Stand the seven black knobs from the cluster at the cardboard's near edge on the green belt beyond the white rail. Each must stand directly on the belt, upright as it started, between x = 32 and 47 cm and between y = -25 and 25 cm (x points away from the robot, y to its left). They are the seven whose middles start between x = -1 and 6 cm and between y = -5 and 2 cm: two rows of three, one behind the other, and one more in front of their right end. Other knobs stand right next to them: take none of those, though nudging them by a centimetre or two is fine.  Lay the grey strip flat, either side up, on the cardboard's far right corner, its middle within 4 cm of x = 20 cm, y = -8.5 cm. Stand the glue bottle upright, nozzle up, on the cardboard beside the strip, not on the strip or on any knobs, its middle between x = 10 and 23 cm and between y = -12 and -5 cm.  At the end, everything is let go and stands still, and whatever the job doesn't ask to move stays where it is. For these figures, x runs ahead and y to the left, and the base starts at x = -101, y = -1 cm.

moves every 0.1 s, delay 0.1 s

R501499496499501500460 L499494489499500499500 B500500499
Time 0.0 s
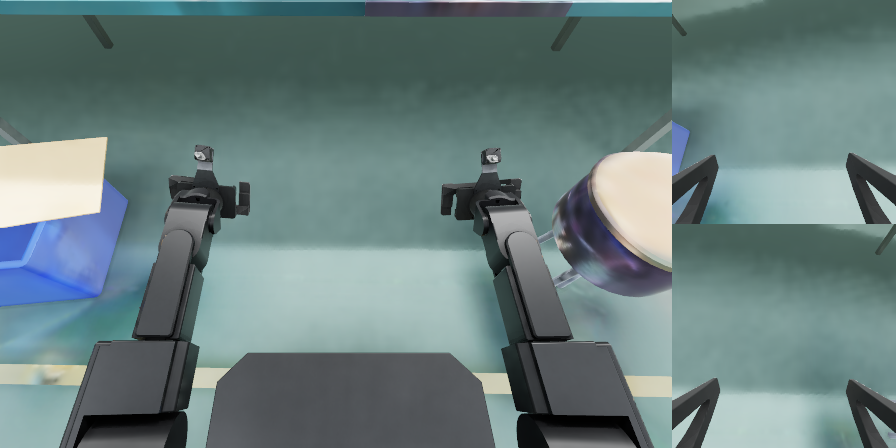C561 R571631350507555583599487500100e579606232 L436629350490554584599517501099e431605231

R500501491498501501460 L496487478
R500497491500501501465 L494480468499500499500
R500499489499501501486 L491480465498499499500
R501500487498502501500 L491475467499499500500
R501499491 L495481479
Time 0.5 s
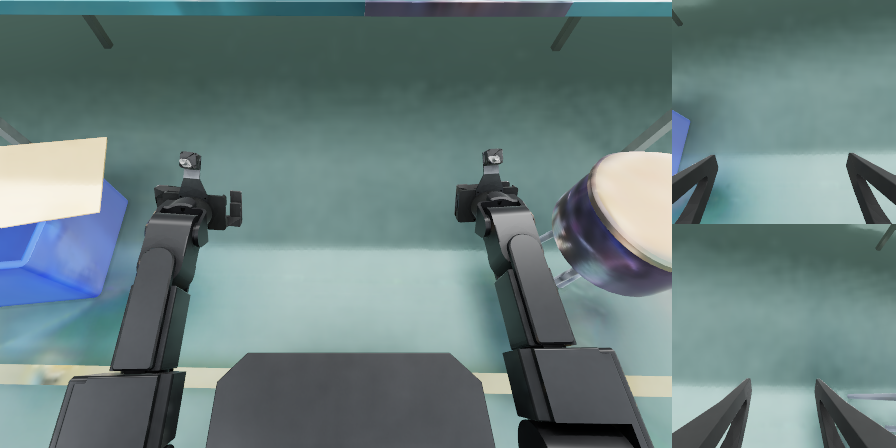C561 R572630347508557582599487499050e579606231 L435623338491558581599514501100e429605222

R501498491500502502500 L495482478501500500500
R501499488499502502500 L494482472499500498500
R501499485499503502500 L491478464498499499500
R499499489 L492482475
R498498488499502502500 L495481478500500500500
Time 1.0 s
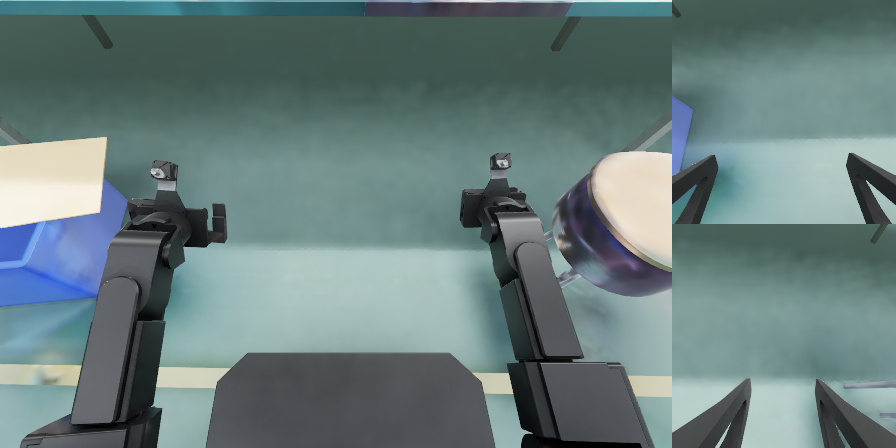C561 R573629343510558581599488496050e579606227 L433615325493560580599511500100e427603211

R498498486498502503500 L495481472499500499500
R498498483498503503500 L491478465499499500500
R498499487499502502500 L494484475
R497497488499502502500 L495482477499500500500
R498497486498503502500 L494481472498500499500
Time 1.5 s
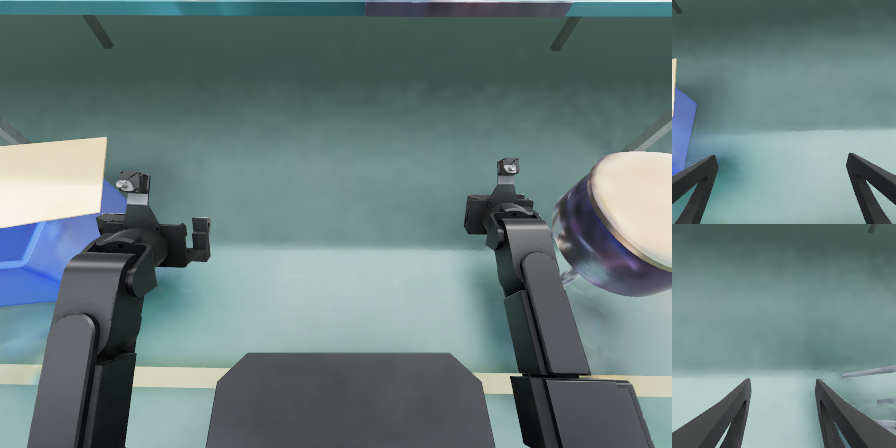C561 R574628338512561579599489493050e578606223 L432607313495562578600508500100e425600201

R499497483499503503500 L491477466499499500500
R498499487499502502500 L494484475
R499499487499502502500 L496483476499500500500
R499497486499503502500 L495481471
R500497483498503503500 L492478465498499500500
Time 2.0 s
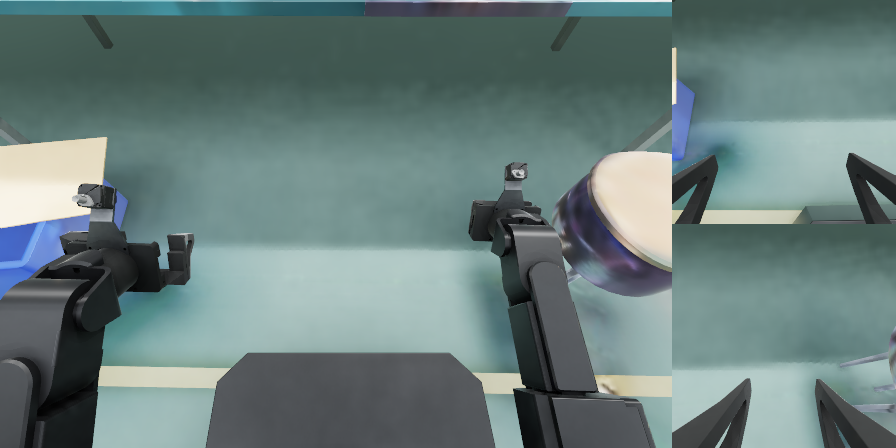C561 R575626332514563576599491490050e577606218 L431600301497564577600505499100e422595191

R498499487499502502500 L495484475
R499497488499502502500 L495482477499500501500
R498498485498503503500 L495481472498500500500
R500497483498504502500 L492478465498499501500
R499499487499503502500 L495484476
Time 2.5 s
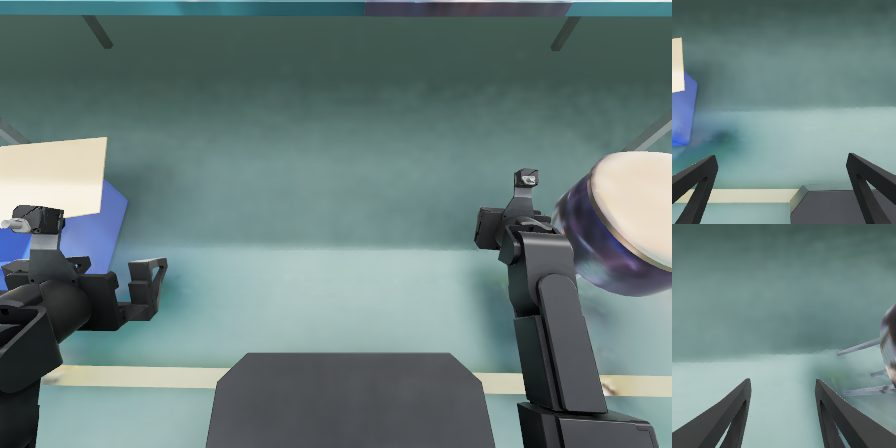C561 R576625326515566573599492486050e576606214 L429591287499567574600502500100e419588179

R499498488499502502500 L495484476499500500500
R500497485499503502500 L496482472498500499500e501479473
R501497482499503502500 L492479465497499502500e502472466
R498499487499502502500 L496484478
R500497484498503502500 L495486478499499501500
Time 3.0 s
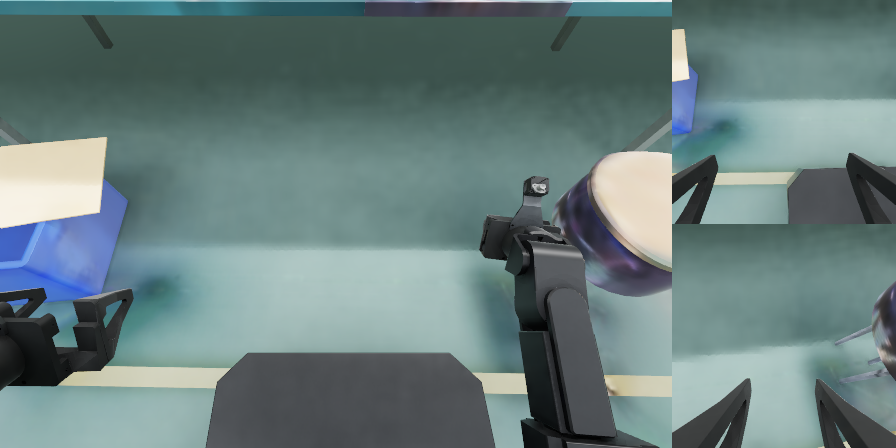C561 R577623320517568571598493483050e575606209 L427583274500569572600500500100e421580168

R501495479497504503500 L496485476498500499500
R502484474497505503500 L492478481499496501500
R502473474497505503500 L491480499504493501500e569559545
R499476487501503502500 L492478513509494501500
R500487495 L496491497
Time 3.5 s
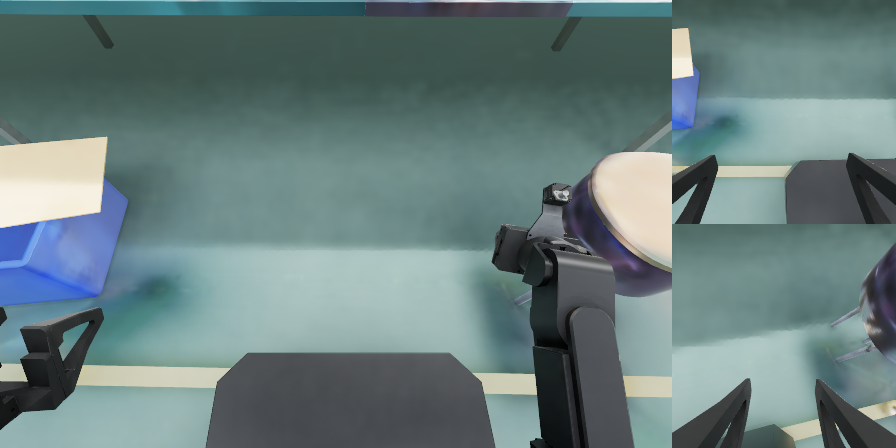C561 R578617311518573566597496478050e574605204 L427576268501569572600498500100e443592174

R499498496 L497491497
R500488487498503502500 L499492498
R500490487497503502500 L499490498
R499492493 L498490497
R499495498 L499490497
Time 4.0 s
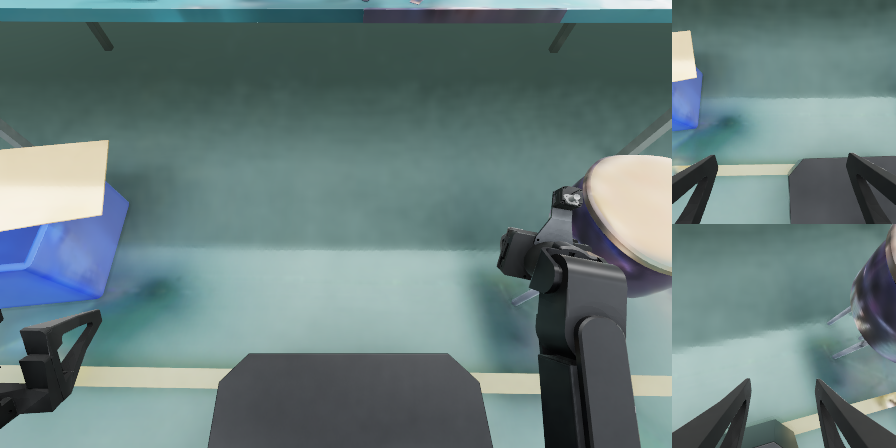C560 R577614306519574565597496475050e571602200 L425574267501570571600500498100e440590173

R500485488498503501500 L498492498
R500487488498503501500 L499491498
R499490494e498488491 L499490498
R499498496e499488494 L499489498
R500486487498501502500 L499490498
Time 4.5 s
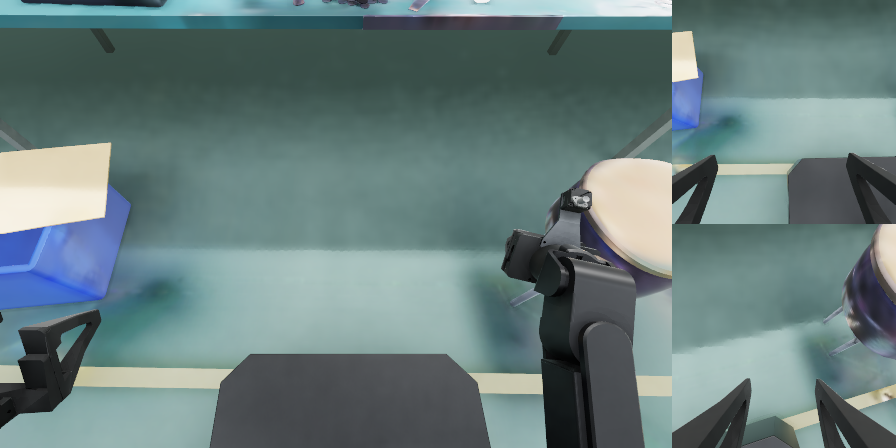C561 R581617303521574564596497472050e574606198 L427579266501570571600500499100e444595172

R499488488 L499488498
R500490493 L499489498
R501494498 L499490498
R502484489498502501500 L499492498
R502487488498502501500 L499491498
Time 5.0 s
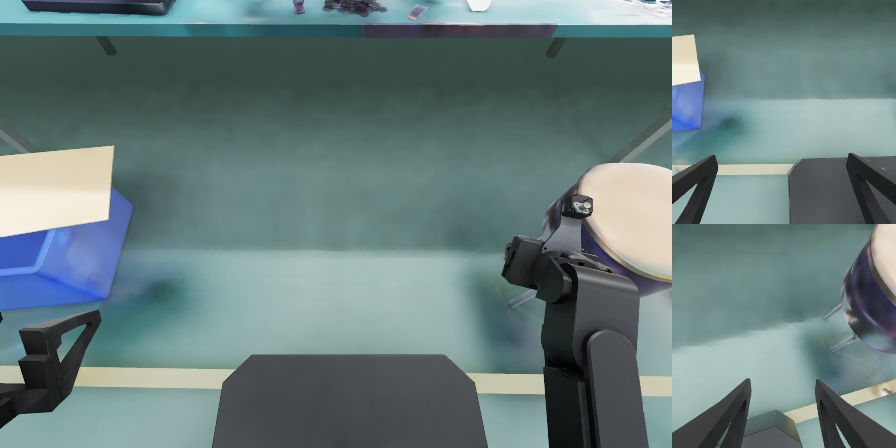C560 R580616302520576562596498472050e573604197 L427576267501570571600500499100e443592173

R502489494 L499491498
R501498496 L499489499
R503486488498503501500 L499490498
R502488488497503501500 L499488498
R501490493 L499489498
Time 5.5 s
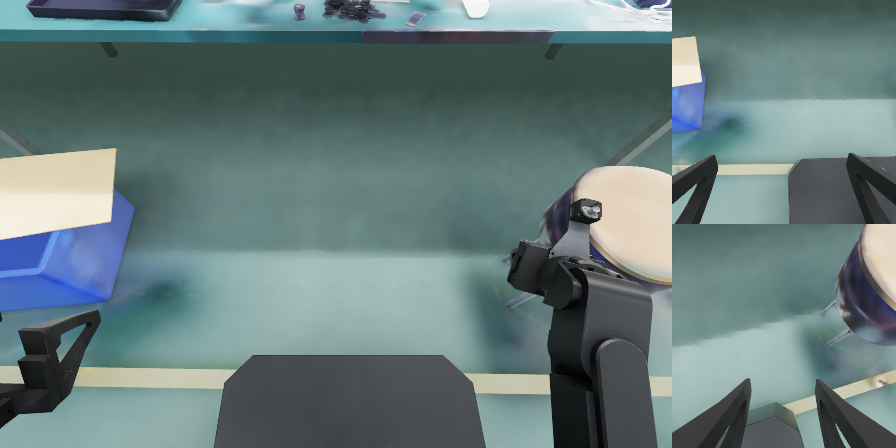C561 R581617298521577560595498470050e573605195 L427579266501570571600500499100e443595172

R499494497 L499489498
R500485487498502502500 L500491499
R500487487498502502500 L499490499
R501489492 L499489498
R499495497 L500490498
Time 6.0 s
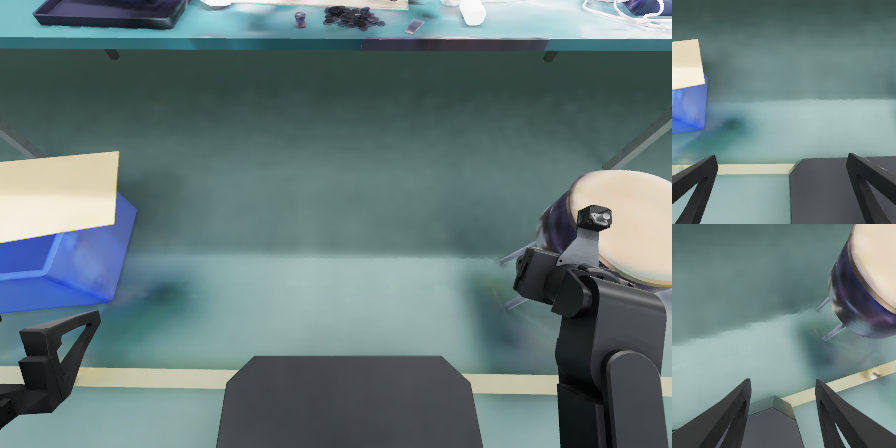C560 R582612300522578559595497468050e573600198 L427574272500570571600501498100e443590178

R500486488498503502500 L499492499
R500488487497503502500e500489493 L499491499
R500490494e500488493 L500490499
R499498497 L500490499
R500486488498501501500 L500490499
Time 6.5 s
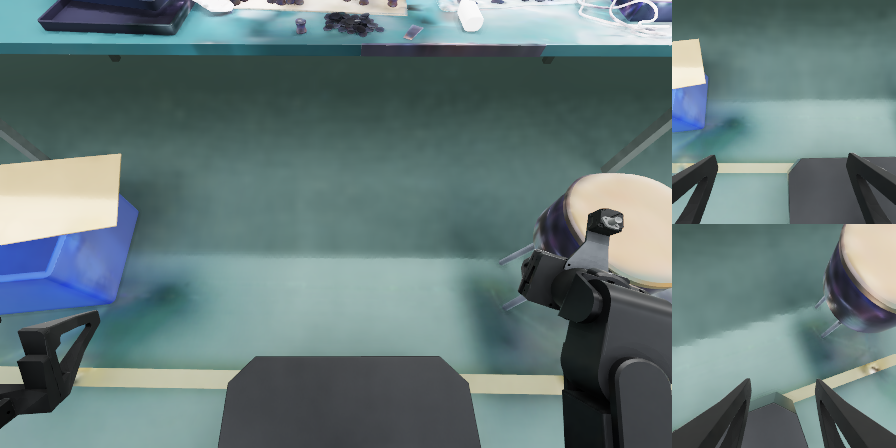C560 R582613294522579558594499466050e573603193 L426578268500570571600500500100e443593174

R499487488 L500489499
R499490493 L499489498
R500495498 L499490498
R501485489498502501500 L499492499
R501487488498502501500 L500490499
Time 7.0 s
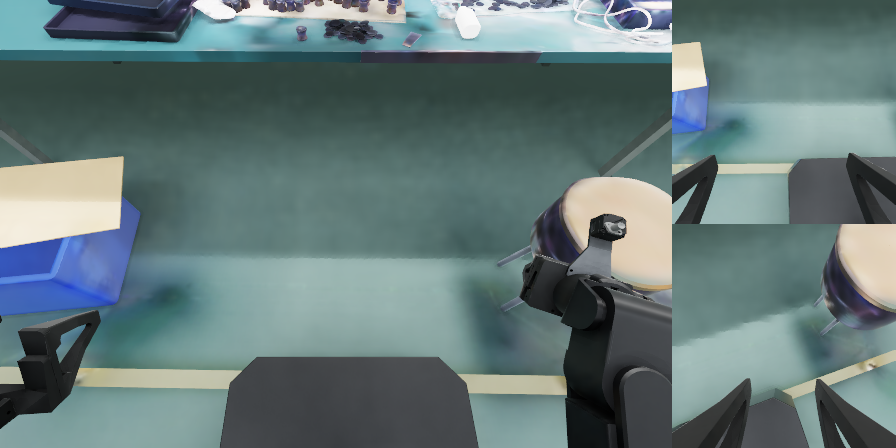C561 R585612290522580555594499465050e575600190 L429576268501570571600500499100e445591174

R502489494 L499489499
R501498496 L499489499
R502485487497503501500 L499489499
R502487488497503501500 L499488499
R501489493e501485493 L499488498
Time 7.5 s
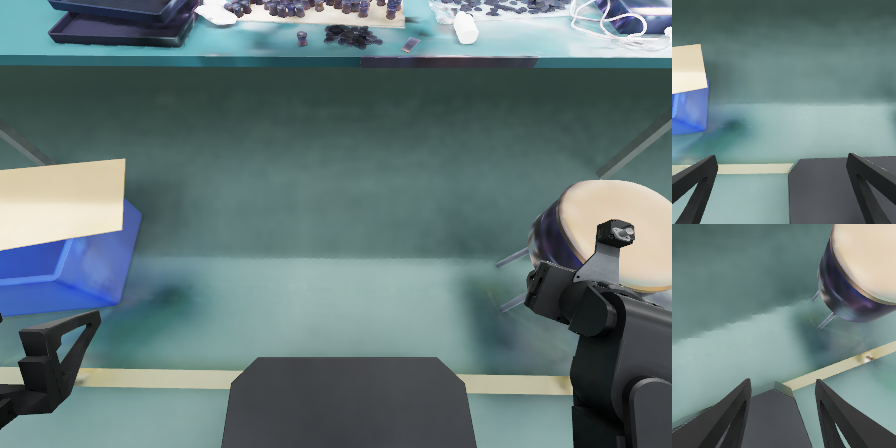C560 R577609287522582554593499464050e568597188 L422574268501570571600500498100e437590174

R500494497e501488496 L499489498
R500484488498501501500 L499491499
R500486488 L499489499
R501488494 L499489499
R502494498 L499490498
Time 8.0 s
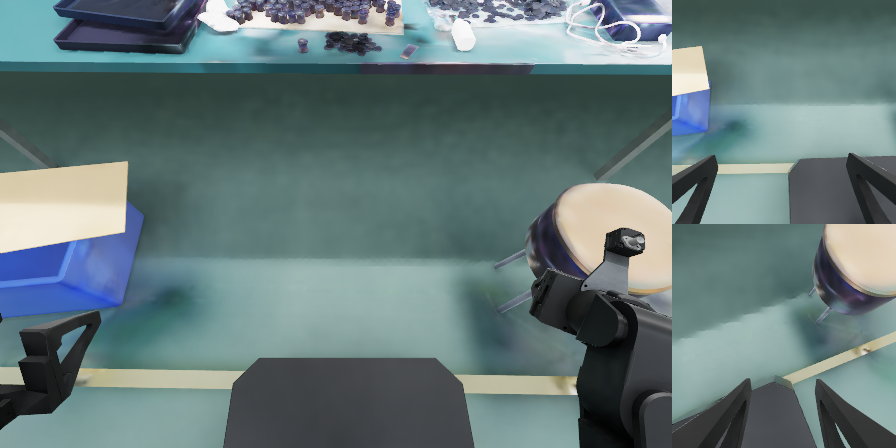C560 R585611285522583552592500462050e576599187 L429576268500570571600500499100e446592174

R503484488498502501500 L499491499
R503487488498502501500 L499491499
R504489495 L499490499
R502497497 L499490499
R503485488498502500500 L499490499
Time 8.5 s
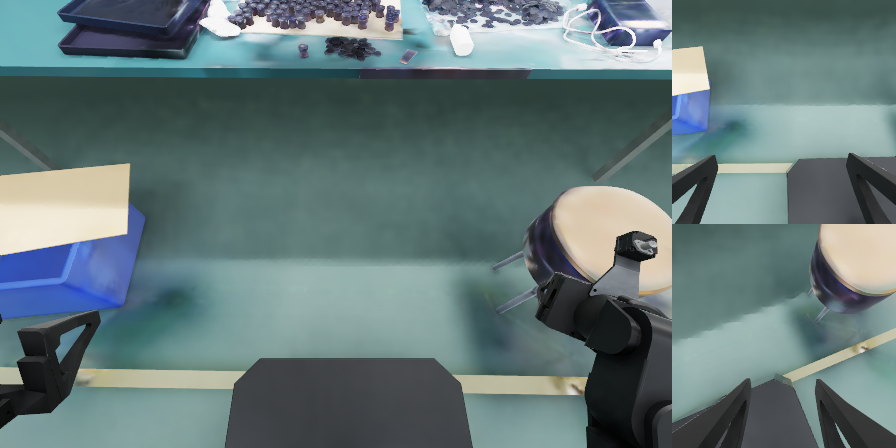C561 R582610281522583552592500460050e571599183 L426577267501570571600500499100e441593173

R502487487497503500500 L499489499
R502490493 L499489499
R501494498e501489496 L499490498
R501485488498502502500e502487493 L499491499
R501487488 L499490499
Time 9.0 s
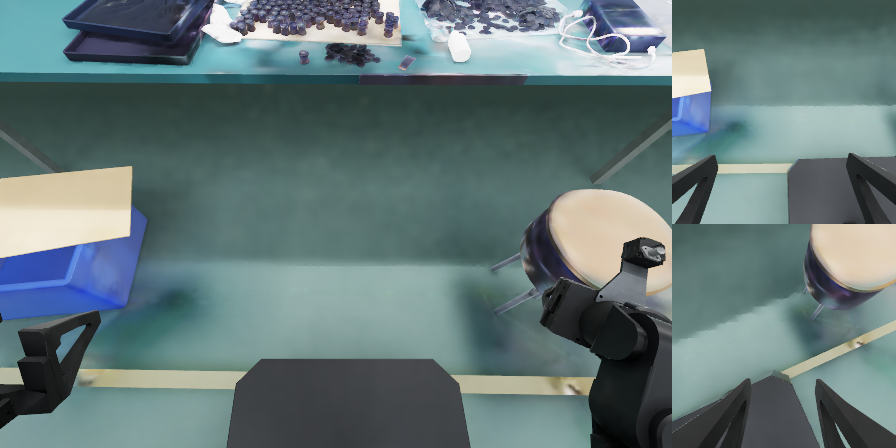C561 R582610280523584549591500458050e572598184 L425577267500570571600500500100e442593173

R502489494 L499489499
R502496498 L499490499
R503486490498502500500 L499491499
R502488489 L499490499
R503490494 L499490499
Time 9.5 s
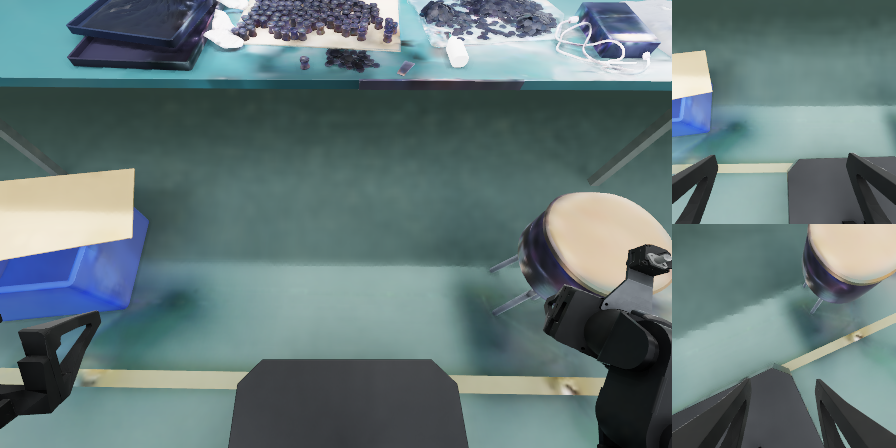C562 R581611275522586547590500457050e570598179 L424578266501570571600500499100e440594172

R502495497 L499491499
R503485490499502501500 L500492499
R503487490 L500490499
R502489494 L500489499
R501495497 L500489499
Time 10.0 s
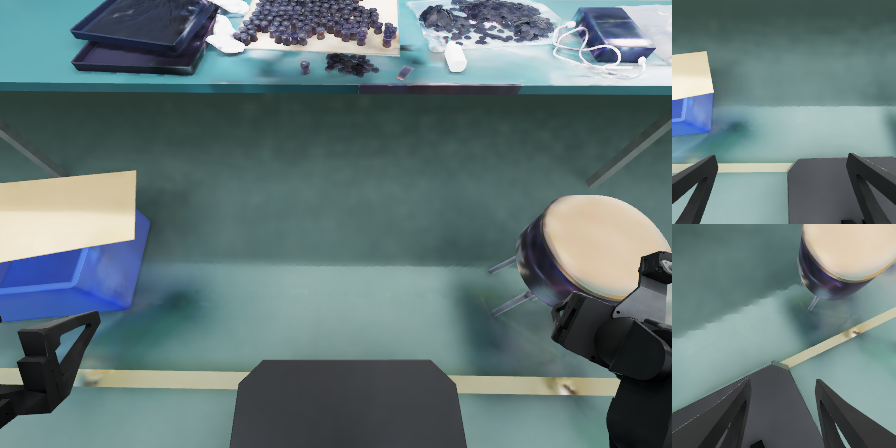C560 R584609272524586545588500453050e569596177 L425578270503570571600500497100e439593176

R501486491498502500500 L500490500
R501488491 L500489499
R502490495e503486495 L499489499
R501494497e503488496 L500490499
R501485492498500500500 L500491500
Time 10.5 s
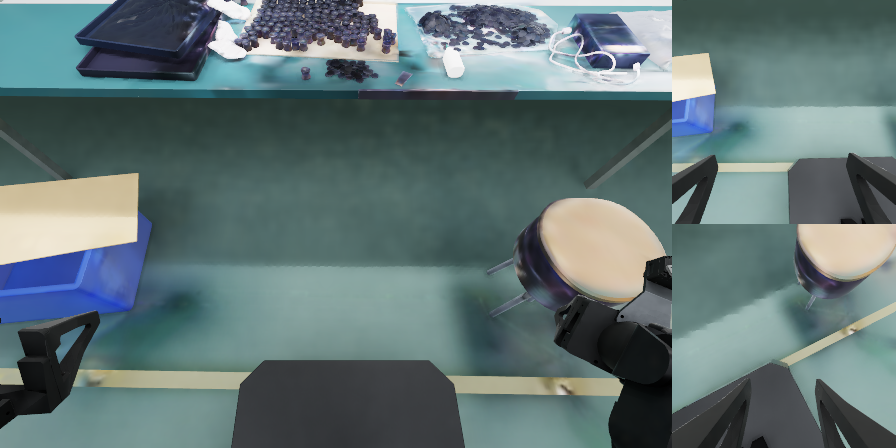C560 R581608271524586545588500452050e568594177 L423576267501570571600500499100e438592173

R501488493 L500490500
R502489496 L500490499
R501495497 L500490499
R501486494499501500500 L500491499
R501488494 L500490499
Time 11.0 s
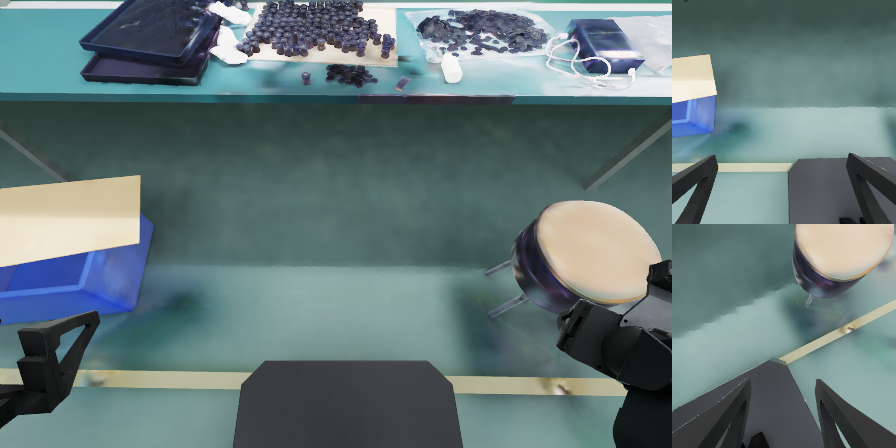C560 R586608269524587543587500451050e572594175 L427577270502570571600500497100e441593176

R501490497 L500490499
R502495497 L500491499
R502486493 L500491499
R501488493 L500490499
R502491496 L500490499
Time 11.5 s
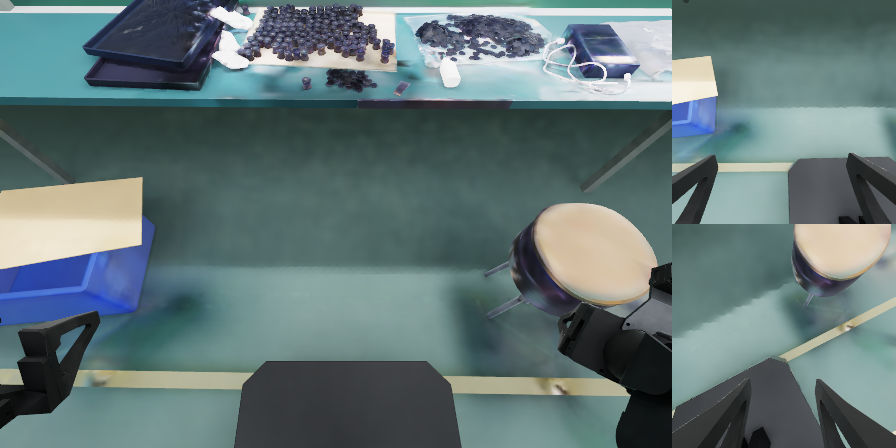C560 R584607269523587543588500453050e573594176 L426577267500570571600501499100e442593174

R502495498 L500491499
R501498498 L500494500
R501500497 L500497500
R501501497
R501502497
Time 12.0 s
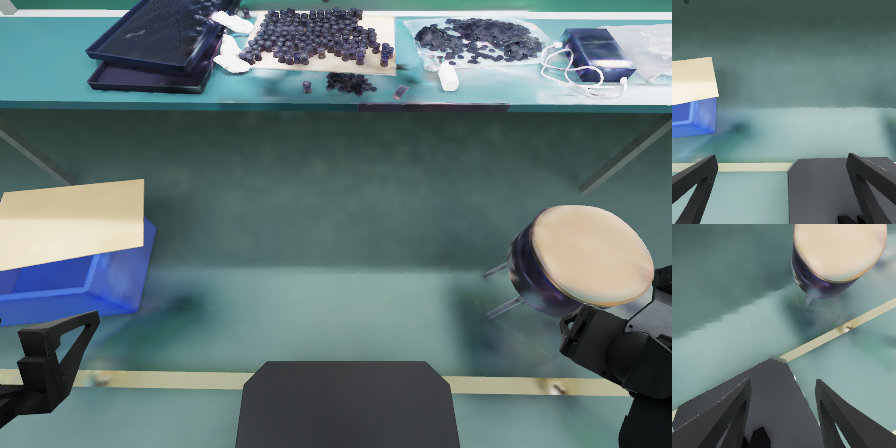C561 R583608266523587544589500453050e572594172 L425578263500570571600500500100e442594170

R501501498
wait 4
B505502500
B510503500
B514504500
B518506500
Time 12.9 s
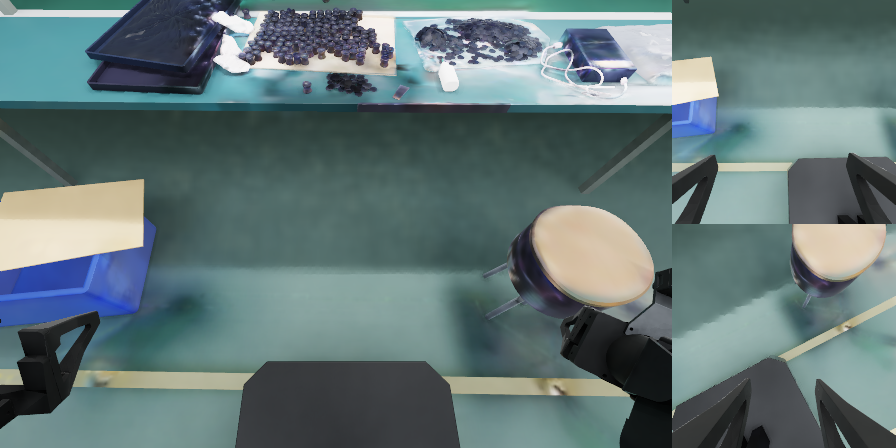C561 R584609266523587543588500453050e572594172 L425578263500571571600500500100e441594170

B519507500
B520507500
B520507500
B520507500
B519507499
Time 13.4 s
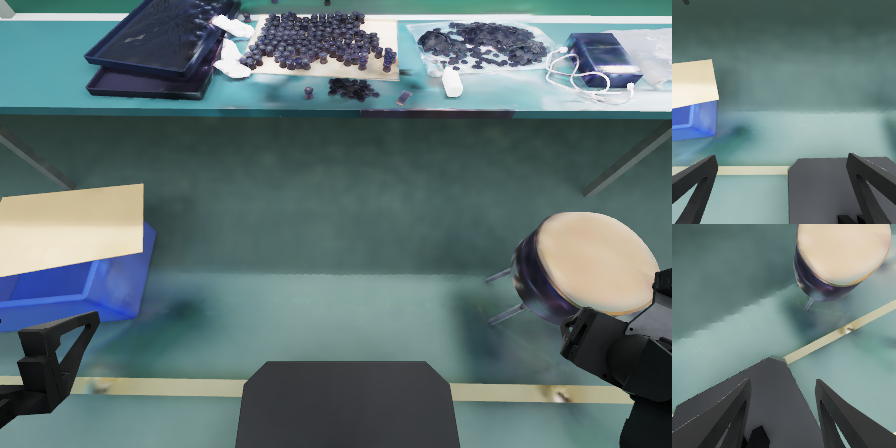C560 R585609274524587543588500452050e572594180 L426579273500571571600500499100e442594180

B519507499
B519507500
B519507500
B519507500
B520507500
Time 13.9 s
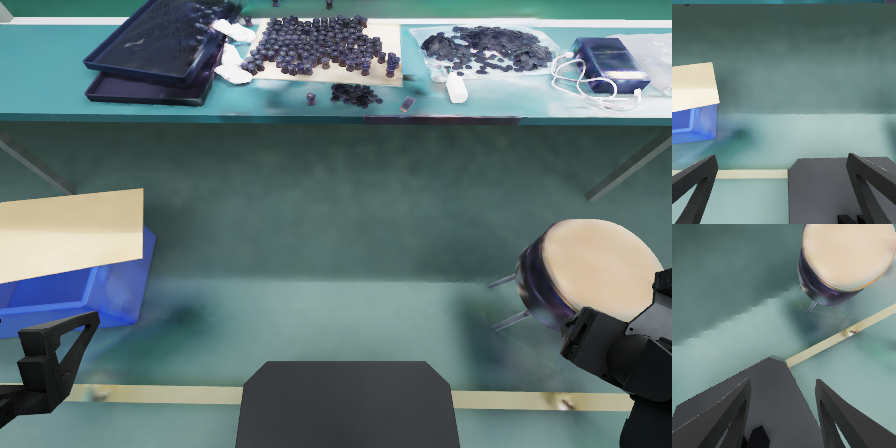C560 R584610268523587543588500453050e572595174 L425579266500571571600500500100e442595172

B520507500
B520507500
B520507500
B519508500
B519508500
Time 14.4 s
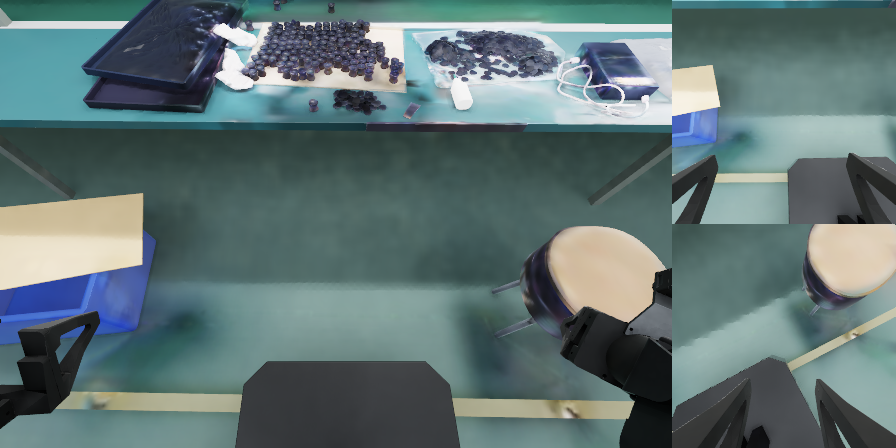C560 R588613269524587543588500452050e576598175 L429582268500571571600500499100e445598175

B519508500
B519507500
B519507499
B520507499
B520507500
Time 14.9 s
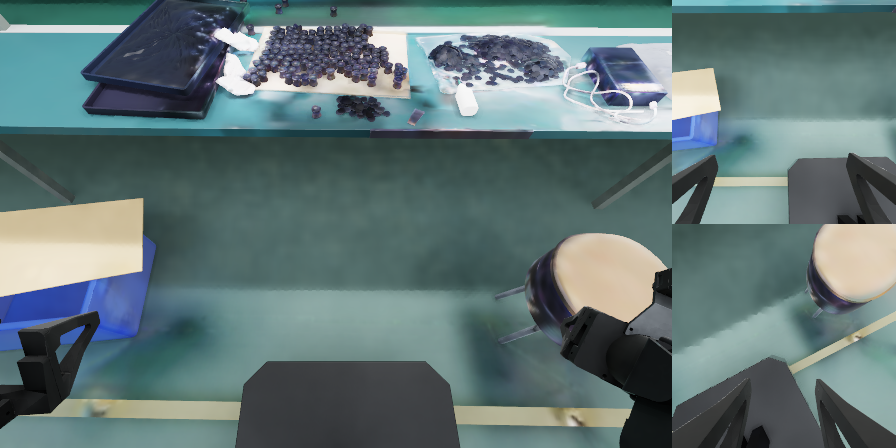C560 R589609267524587543588500452050e577594173 L430578267501571571600500499100e446594173

B520507500
B520507500
B519507500
B519507500
B519507500
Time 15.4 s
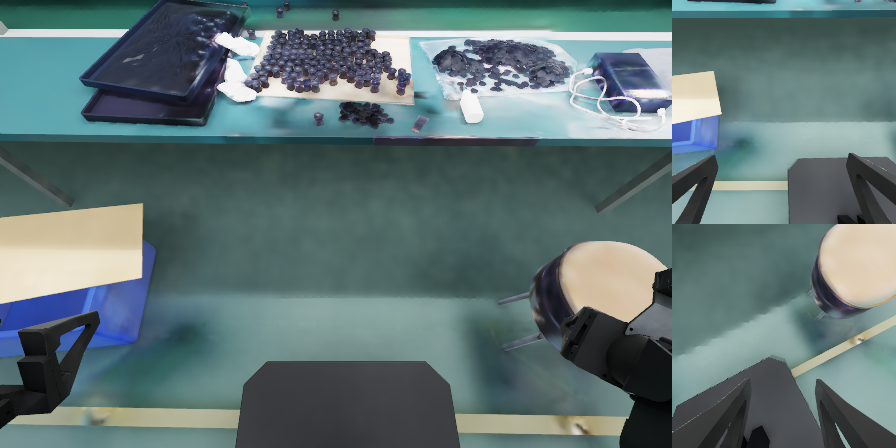C560 R582612269524587543588500452050e569597175 L423582269500571571600500499100e439597175

B519507500
B519507500
B520507500
B520507499
B520507499
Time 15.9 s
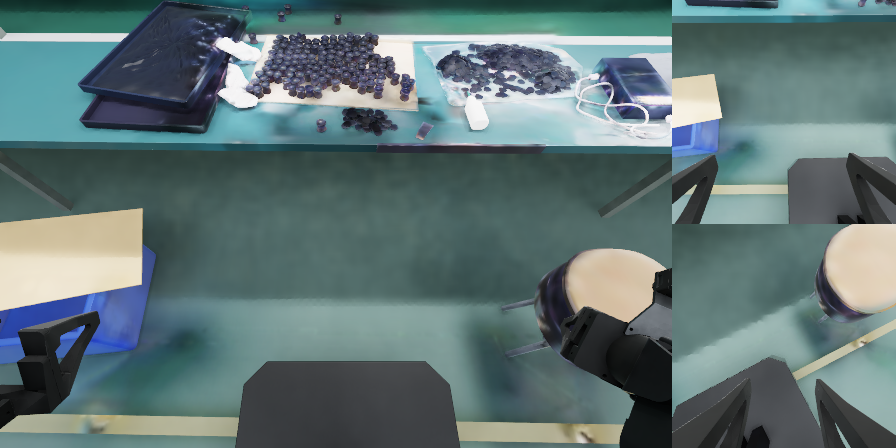C561 R583609266524587543588500452050e570594172 L424578266501571571600500499100e439594173

B520507500
B519508500
B519508500
B519508500
B519507500
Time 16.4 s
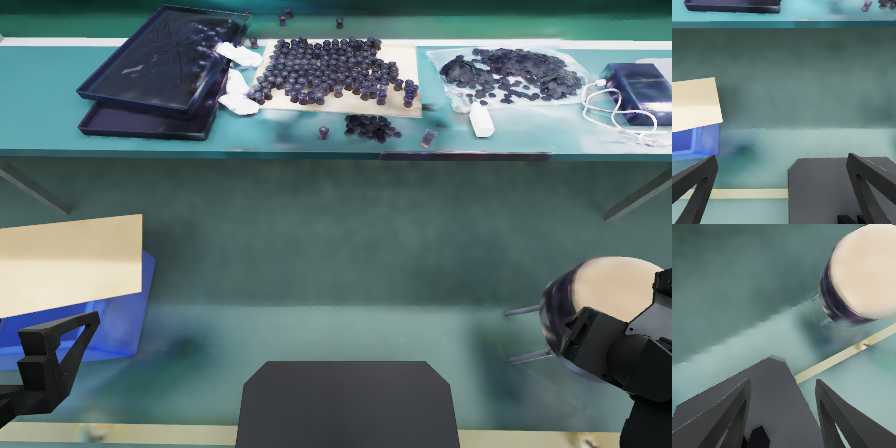C561 R583605269524587543588500452050e571590175 L424574268500571571600500499100e440590174

B519507500
B520507500
B520507499
B520507499
B520507500
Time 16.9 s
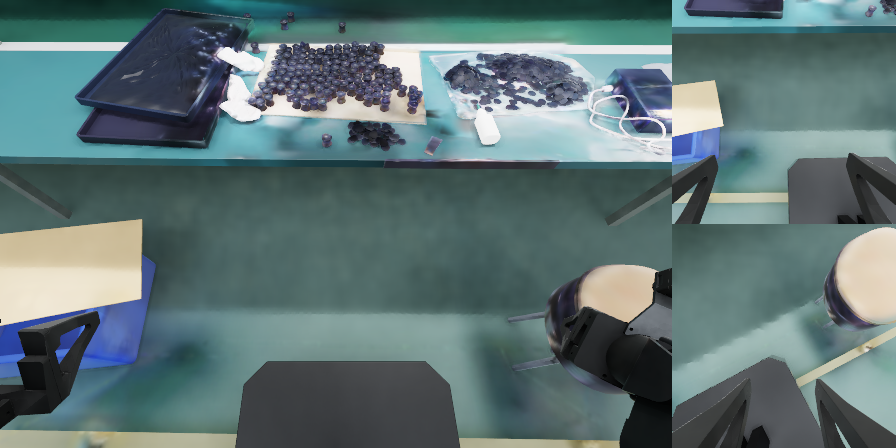C560 R584611268524587543588500452050e572596174 L425580267500571571600500499100e441596173

B519507500
B519507500
B519507500
B519507500
B520507500
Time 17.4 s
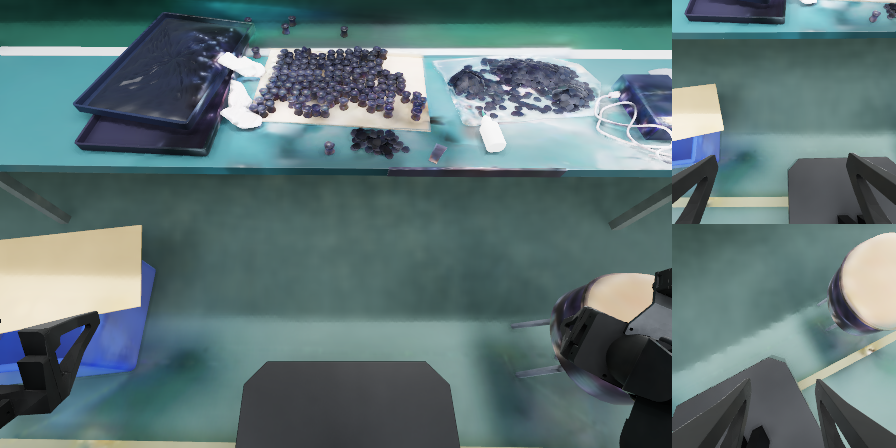C560 R584610271524587543588500453050e572595177 L425579269500571571600500500100e442595176

B520507499
B520507499
B520508500
B519508500
B519508500
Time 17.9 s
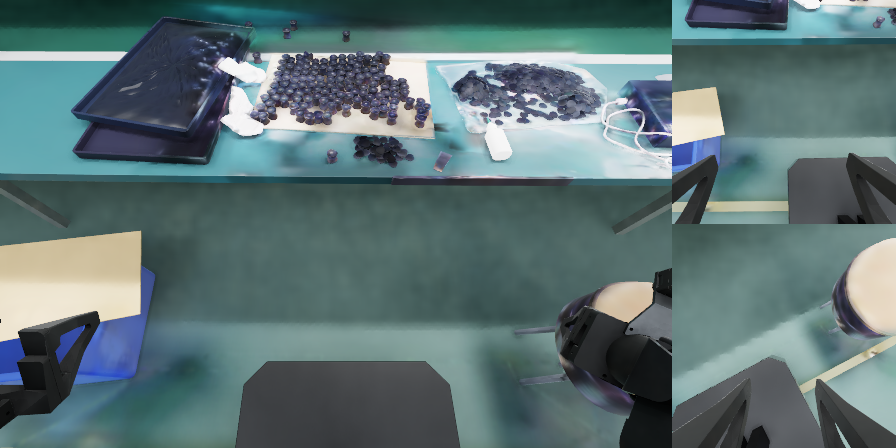C561 R585608270524587543588500453050e573593176 L426577268500571571600500500100e443593175

B519507500
B519507500
B519507499
B520507499
B520507500
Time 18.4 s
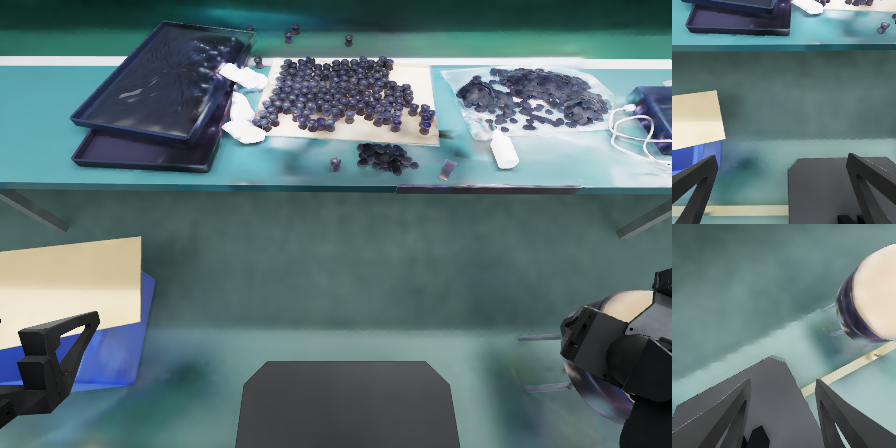C560 R585609270524587543588500452050e572594176 L426578269500571571600500499100e442594175

B520507500
B520507500
B519507500
B519507500
B519507500
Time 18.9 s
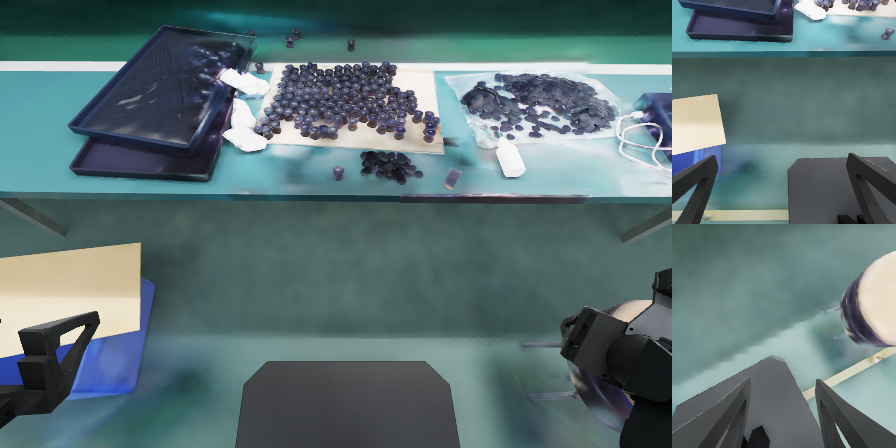C560 R581608266524587543588500453050e569593172 L422577264500571571600500500100e439593171

B519507500
B519507499
B519507499
B520507500
B520507500
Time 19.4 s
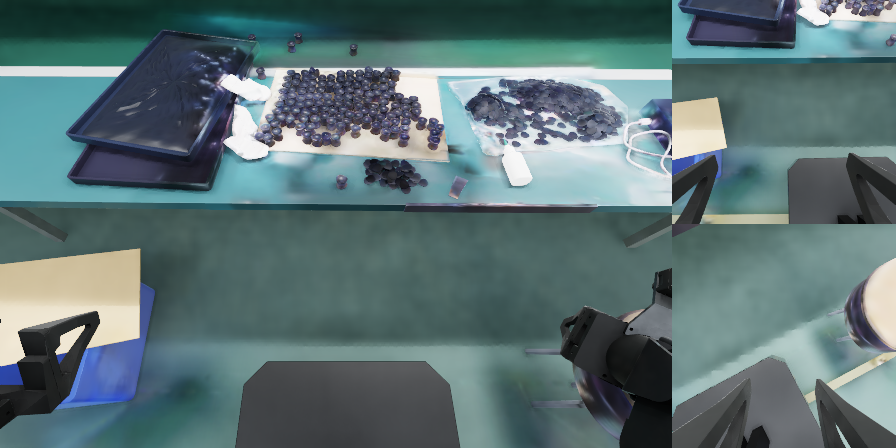C561 R585608266524587543588500452050e572593172 L426577266500571571600500499100e441593172

B520508500
B520508500
B519508500
B519507500
B519507499
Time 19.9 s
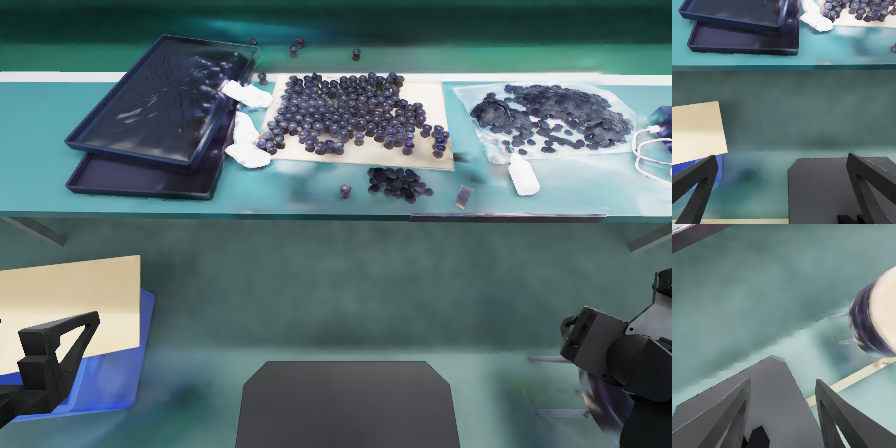C561 R587609270524587543588500452050e574594176 L428578270501571571600500499100e444593176

B519507500
B520507500
B520507499
B520507500
B520507500
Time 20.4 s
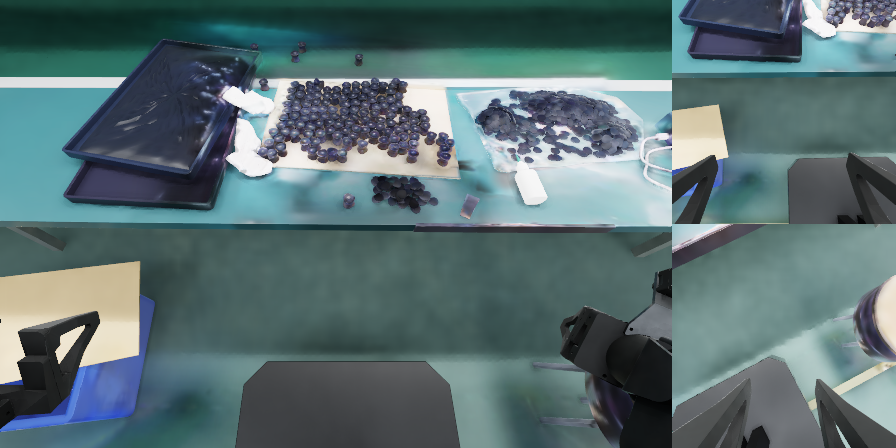C561 R581605266524587543587500452050e568590172 L422574267501571571600500498100e437590173

B519507500
B519507500
B519507499
B519507499
B519507500
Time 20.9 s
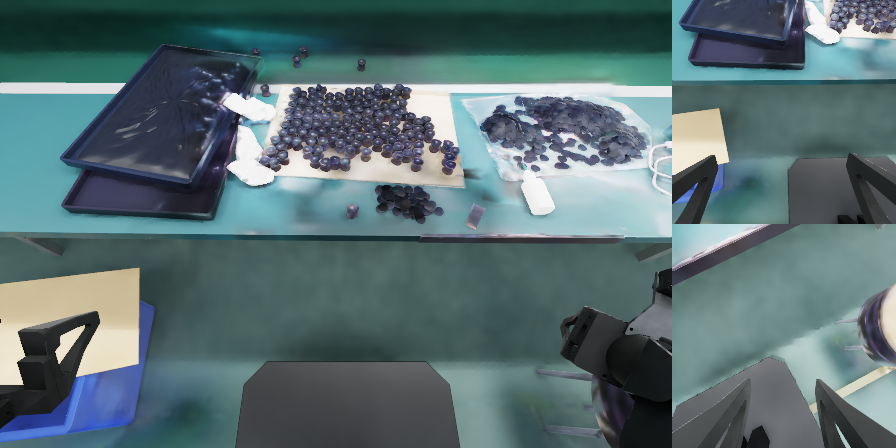C560 R584610269524587543588500452050e571595175 L425579268500571571600500499100e440595175

B520507500
B520508500
B520508500
B520508500
B519507500
